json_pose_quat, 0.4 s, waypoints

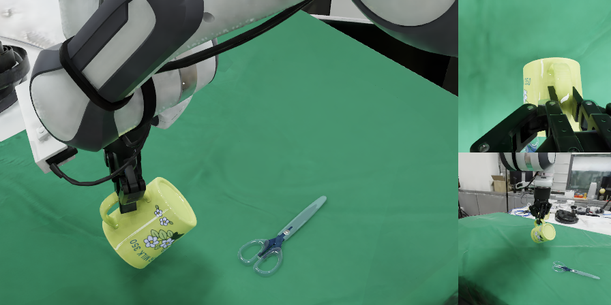R 544 -7 148, 2 3 -100, 93 -37 0, 18. Camera 1 319 813, 53 -50 -69, -68 -73 0
{"arm": {"position": [0.544, -0.007, 0.148], "rotation": [0.008, -0.829, -0.559, -0.015], "gripper": 0.018}}

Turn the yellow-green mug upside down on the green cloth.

{"arm": {"position": [0.563, 0.009, 0.132], "rotation": [-0.097, -0.823, -0.540, 0.150], "gripper": 0.000}}
